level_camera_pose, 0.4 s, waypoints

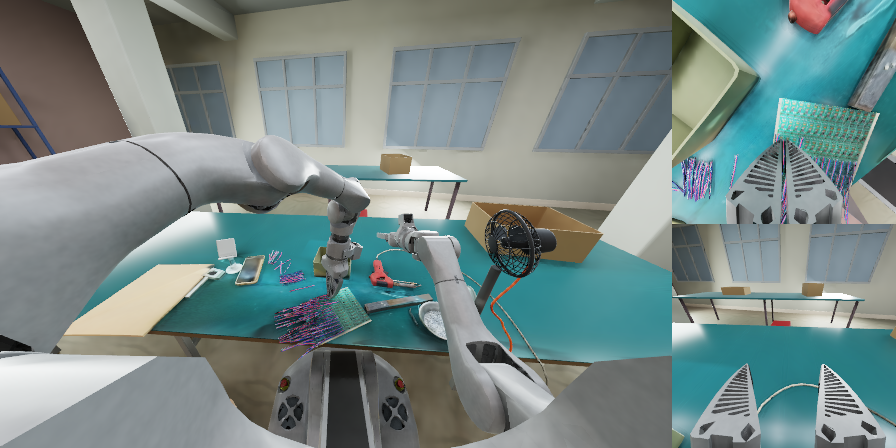R 260 447 756, 1 43 90, 100 0 -1, 119. L -17 555 503, -13 99 -5, 55 3 -83, 3. Base. Camera 572, 0 46 89, 100 0 0
R565612439501543590600500499119 L496639376487599495555503417003 B500500500

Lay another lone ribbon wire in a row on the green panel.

L497638376488599495555503417001
